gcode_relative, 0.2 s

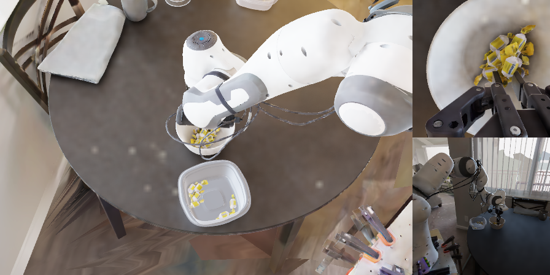R 661 107 48, -1 -1 -100, 75 66 -2, 20. Camera 163 580 1082, 38 -37 -85, -69 -72 0

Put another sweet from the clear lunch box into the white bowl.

G91 G1 X0.2 Y0.0 Z-0.6 A-0.2 B0.2 C0.0 S0.3
